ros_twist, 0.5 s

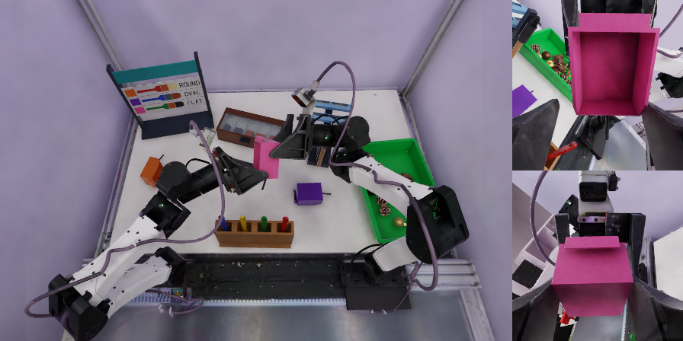R 227 9 381, -11 97 22, 64 24 -73, 66. L 192 41 346, 45 -89 9, -62 -24 74, 87. Camera -157 29 973, 48 2 -88, 0 -100 -3

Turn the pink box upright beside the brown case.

right_twist: {linear: {x: 0.000, y: 0.000, z: -0.001}, angular: {x: 0.00, y: 0.00, z: 0.00}}
right_gripper: {position: 0.025}
left_twist: {linear: {x: 0.012, y: -0.021, z: 0.002}, angular: {x: 0.02, y: 0.01, z: 0.01}}
left_gripper: {position: 0.087}
